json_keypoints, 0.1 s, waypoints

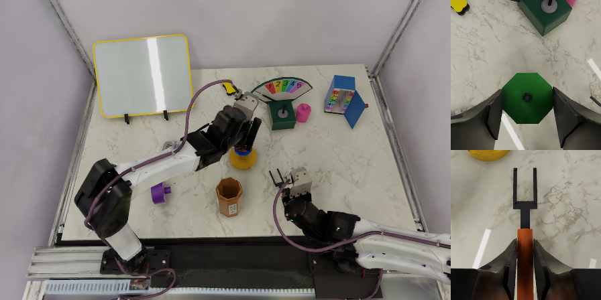R 176 -150 69, 82 25 -51, 30 -95 1, 18. L 351 -21 176, 74 -43 -51, -50 -87 -1, 58. Camera -165 11 963, 50 3 -87, 0 -100 -3
{"right": {"points": [76.8, -180.1, 130.0, 169.9, -131.5, 68.9, 181.2, -167.8, 69.1]}, "left": {"points": [261.6, 30.2, 237.5, 331.5, -54.5, 175.5, 370.3, 12.6, 176.0]}}

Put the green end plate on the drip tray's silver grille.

{"right": {"points": [77.2, -180.5, 129.8, 172.8, -140.2, 68.8, 178.9, -159.6, 68.9]}, "left": {"points": [261.1, 29.3, 285.9, 341.7, -38.8, 225.8, 360.1, -7.1, 225.8]}}
